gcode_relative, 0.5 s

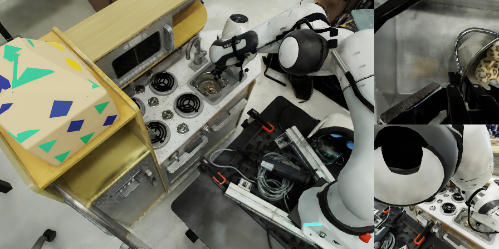R 649 -256 -21, 5 13 -99, -14 98 12, 7. Camera 191 364 976, 33 -30 -89, -68 -74 0

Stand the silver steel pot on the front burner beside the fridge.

G91 G1 X0.0 Y-0.2 Z80.9 A0.0 B0.0 C0.0 S0.0
